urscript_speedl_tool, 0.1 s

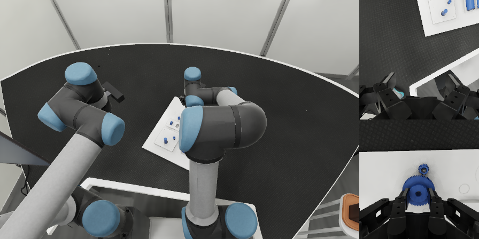R 47 994 666, 0 100 0, 88 0 -47, 31. L -286 724 417, 0 100 0, 74 0 -68, 85. Camera 1051, -1 86 52, 100 2 0

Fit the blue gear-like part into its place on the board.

speedl(in_tool([0.000, 0.000, 0.009, 0.00, 0.00, 0.00]), a=5) # right
rq_move(255) # right
speedl(in_tool([0.000, 0.000, 0.000, 0.00, 0.00, 0.00]), a=5) # left
rq_move(0) # left
